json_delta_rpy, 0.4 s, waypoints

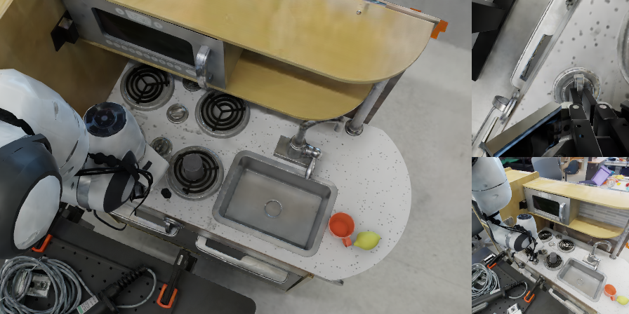R 493 69 25, -1 2 -100, 83 55 1, 9. Camera 286 -261 1081, 31 14 -94, 42 -91 0

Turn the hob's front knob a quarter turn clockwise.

{"arm": {"position": {"x": -0.6, "y": 1.1, "z": 0.1}, "rotation": {"roll": -1.4, "pitch": -0.1, "yaw": -48.6}, "grip": 0.00}}
